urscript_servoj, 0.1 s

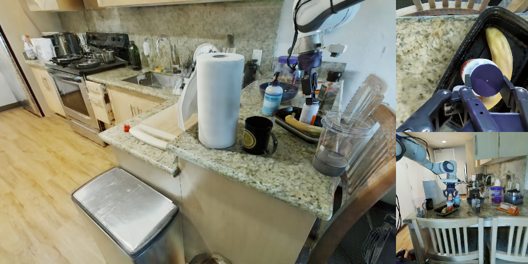R joints 1 17 -14 -96 1 95 -30, 544 -130 108, -31 1 -95, -24 97 9, 39. Camera 266 594 381, 69 -51 -52, -60 -80 -2
servoj([0.0116, 0.2983, -0.2522, -1.6675, 0.0127, 1.6550, -0.5210])
rq_move(142)

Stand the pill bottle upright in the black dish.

servoj([0.0047, 0.2923, -0.2537, -1.6888, 0.0245, 1.6880, -0.5443])
rq_move(255)
